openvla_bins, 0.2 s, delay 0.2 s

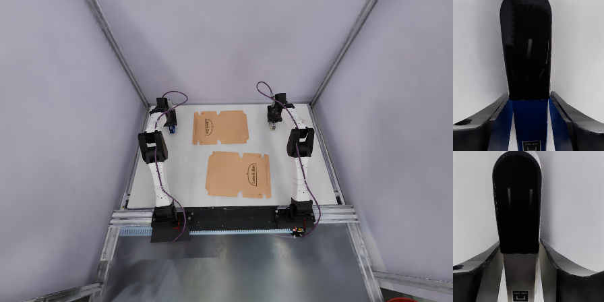R 300 -203 1180, -4 -8 100, 100 -3 4, 37. L -356 -175 1158, -8 -8 99, 99 -12 7, 37. Camera 951, 0 -49 -87

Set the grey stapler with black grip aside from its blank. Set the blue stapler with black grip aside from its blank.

128 132 131 125 128 128 0 128 133 131 126 129 128 0
